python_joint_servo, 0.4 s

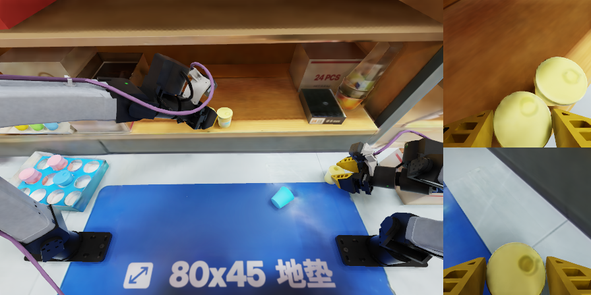R joints -26 68 18 -25 -54 -72, 210 -353 53, 49 66 -57, 81 -59 1, 47. L joints -47 97 71 -12 -2 -2, 336 50 176, 56 -54 -63, -69 -72 0, 46. Camera -82 -3 555, 60 2 -80, 1 -100 -1
right.servo_j([-0.448, 1.180, 0.312, -0.436, -0.938, -1.259])
right.gripper.move(0.047)
left.servo_j([-0.821, 1.695, 1.233, -0.218, -0.043, -0.041])
left.gripper.move(0.046)

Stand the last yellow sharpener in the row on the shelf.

right.gripper.move(0.003)
left.servo_j([-0.820, 1.695, 1.232, -0.215, -0.041, -0.041])
left.gripper.move(0.060)
